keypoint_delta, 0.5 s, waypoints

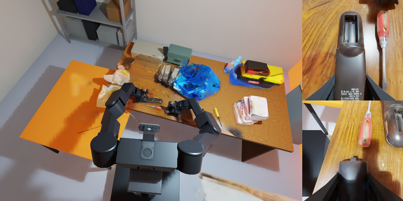R 176 1268 642, -69 73 5, 8 0 100, 43. L -9 1272 749, 71 70 -7, -11 1 -99, 44. Camera 1285, 2 86 50, 100 -2 0

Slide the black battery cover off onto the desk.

R501501500499500480503501521 L500500500498500485502500515
